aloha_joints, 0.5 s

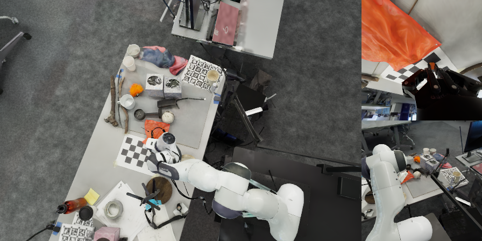R joints -6 50 -7 -94 53 148 -97, 709 -116 18, 30 29 -91, -68 73 0, 16. Camera 503 -60 1437, 6 -23 -97, -97 -23 0
[-0.105, 0.873, -0.129, -1.642, 0.918, 2.585, -1.687, 0.18]

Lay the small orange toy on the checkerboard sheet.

[-0.098, 0.874, -0.138, -1.642, 0.905, 2.582, -1.679, 0.00]
